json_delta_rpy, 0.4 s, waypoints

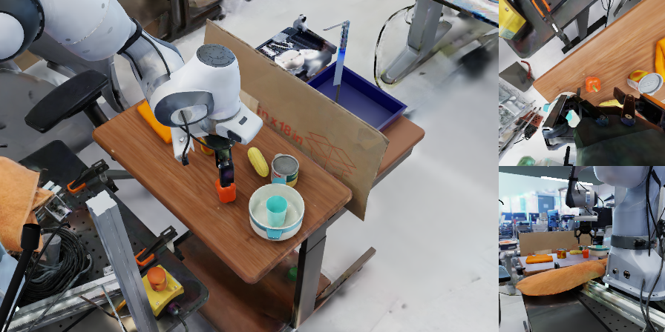R 524 -104 100, 0 0 -100, 50 87 0, 78. Camera 17 -771 1175, 41 46 -78, 75 -66 0

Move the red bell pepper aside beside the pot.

{"arm": {"position": {"x": 2.7, "y": -1.9, "z": -51.7}, "rotation": {"roll": -0.5, "pitch": 0.2, "yaw": -1.5}, "grip": 0.89}}
